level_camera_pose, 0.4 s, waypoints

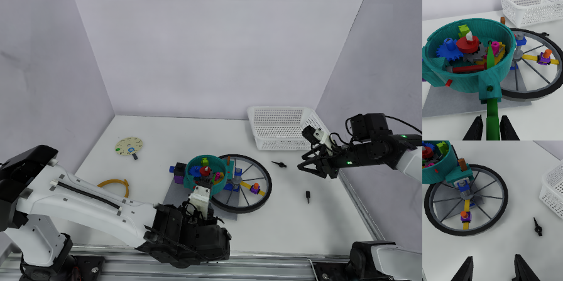R 300 456 425, -60 67 43, 58 0 81, 44. L -6 521 308, 24 48 84, 96 3 -29, 14. Camera 666, 2 66 75, 100 -2 0
R575614356440567543558500581044 L498630327524548584596503471014

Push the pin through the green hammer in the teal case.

R575614356440567544558500581043 L498628326526545585595501470013
